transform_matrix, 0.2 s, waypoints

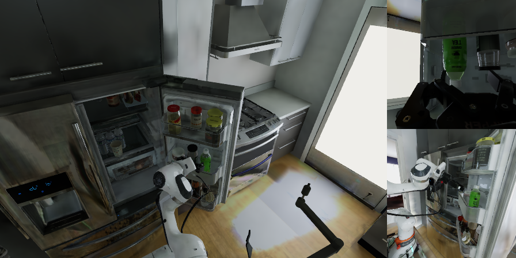R 274 -360 485, 48 -77 -42, 86 52 2, 80. Camera -456 38 1295, 72 -38 -58, -46 -89 0
matrix: -0.202 0.856 0.475 0.274 0.372 0.516 -0.772 -0.360 -0.906 0.021 -0.422 0.485; gripper: 0.080

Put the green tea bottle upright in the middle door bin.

matrix: -0.210 0.852 0.480 0.236 0.347 0.524 -0.778 -0.312 -0.914 0.003 -0.406 0.500; gripper: 0.088
